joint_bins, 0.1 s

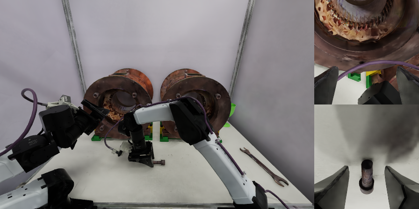R joints 61 136 112 -73 5 -33, 228 31 18, 3 -12 -99, 100 6 3, 45. L joints -33 15 19 -3 -36 -45, 238 247 244, 100 6 3, 2 -70 72, 73. Camera -238 -42 500, 93 8 -37, 9 -100 0

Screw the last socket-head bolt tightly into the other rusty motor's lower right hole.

128 127 129 126 128 128 127 128 128 128 128 128 128 214
